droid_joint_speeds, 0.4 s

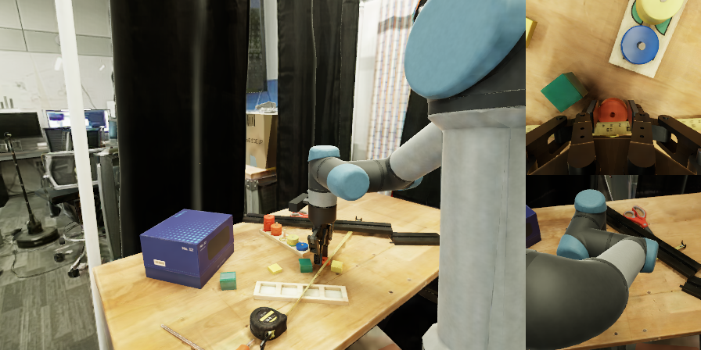R joints -212 -83 119 -126 -90 -45, 471 -132 25, 0 -1 -100, 23 -97 1, 34. Camera 52 474 444, 71 -66 -25, -69 -73 -3

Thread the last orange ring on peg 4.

[0.03, 0.05, -0.06, 0.01, 0.00, 0.03, 0.80]
